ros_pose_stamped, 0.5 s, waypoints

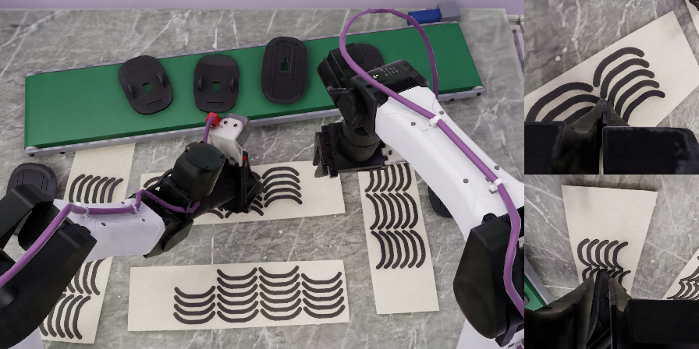R 346 -112 100, 8 -1 -100, -99 -15 -7, 17. L 343 -7 20, 59 -61 -53, -43 -80 43, 0. Camera 2 -5 863, 39 -1 -92, 3 -100 2
right_pose: {position: {x: 0.3456, y: -0.1118, z: 0.1003}, orientation: {x: -0.758, y: 0.651, z: -0.031, w: 0.022}}
right_gripper: {position: 0.0165}
left_pose: {position: {x: 0.3428, y: -0.0069, z: 0.0203}, orientation: {x: 0.868, y: -0.116, z: 0.381, w: 0.298}}
left_gripper: {position: 0.0000}

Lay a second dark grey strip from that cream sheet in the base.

right_pose: {position: {x: 0.3294, y: -0.0660, z: 0.0586}, orientation: {x: -0.747, y: 0.664, z: -0.006, w: 0.002}}
right_gripper: {position: 0.0173}
left_pose: {position: {x: 0.3360, y: -0.0038, z: 0.0043}, orientation: {x: 0.880, y: -0.122, z: 0.361, w: 0.284}}
